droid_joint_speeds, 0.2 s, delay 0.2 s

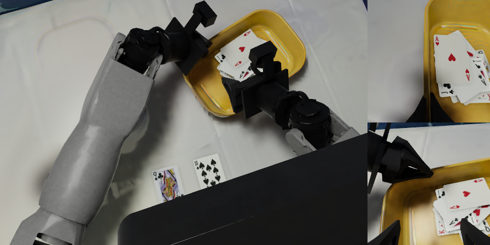R joints 29 -17 10 129 -28 -43 -13, 405 -148 112, 75 24 -61, 17 -97 -18, 67. L joints 18 18 -43 -92 1 42 45, 509 -115 60, 12 -71 -69, -95 -28 12, 4. Camera 158 54 990, 21 -7 -97, -32 -95 0

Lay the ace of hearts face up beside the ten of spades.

[-0.18, 0.12, -0.23, -0.20, 0.71, -0.02, 0.72, 0.24, 0.00, 0.00, 0.00, 0.00, 0.00, 0.00, 0.00, 1.00]
